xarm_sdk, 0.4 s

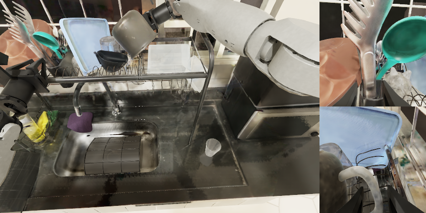R 803 146 520, -3 88 -47, 97 -9 -23, 31. L 572 422 519, 99 0 15, -1 -100 3, 32. Base. Head 0 49. Camera 158 59 786, 66 -1 -75, -1 -100 0
right.set_servo_cartesian([803.0, 145.7, 519.8, -154.1, -58.3, 62.1])
right.set_gripper_position(289)
left.set_servo_cartesian([572.3, 421.8, 518.8, 10.8, -81.3, 168.9])
left.set_gripper_position(302)
base.move(0.0, 0.0, 0.0)
head.move(0.0, 48.8)

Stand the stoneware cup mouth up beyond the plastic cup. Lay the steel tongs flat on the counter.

right.set_servo_cartesian([803.4, 146.8, 518.5, -154.1, -58.3, 62.1])
right.set_gripper_position(281)
left.set_servo_cartesian([588.9, 422.3, 523.1, 10.2, -81.1, 169.4])
left.set_gripper_position(305)
base.move(-0.1, 0.0, 0.0)
